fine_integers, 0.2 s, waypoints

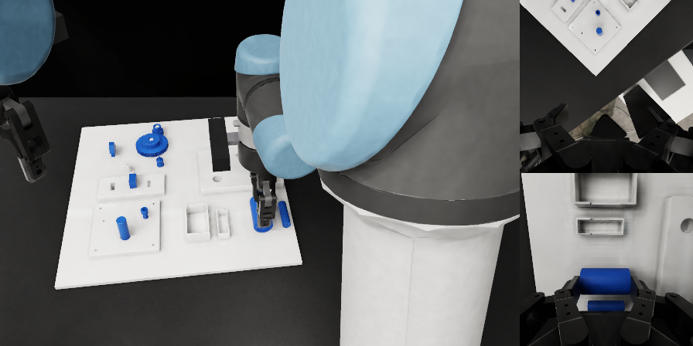R 467 -40 43, 0 0 -100, 100 8 0, 55. L 330 251 295, -1 2 -100, -68 -73 -1, 85. Camera -119 4 697, 71 -5 -70, -6 -100 1
46693,-3964,4309,21346,23044,34,5476,33021,25145,29495,-29082,11513,196,8491

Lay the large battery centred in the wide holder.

46679,-3955,4302,21351,23075,14,1467,33018,25146,29489,-29082,11513,198,8493
